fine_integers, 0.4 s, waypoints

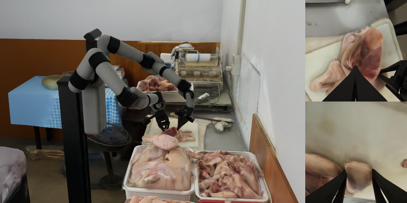R 373 61 23, 26 8 -96, -27 96 1, 43. L 450 -28 78, -42 -26 -87, -87 38 31, 0. Camera 509 -1748 861, -11 93 -34, 99 12 0
37347,6147,2333,-3881,28416,650,4294,44996,-2778,7797,15128,-21436,-450,0

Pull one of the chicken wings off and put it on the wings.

36231,5982,2488,-3854,28399,661,0,44675,-2700,7407,15121,-21341,-566,0
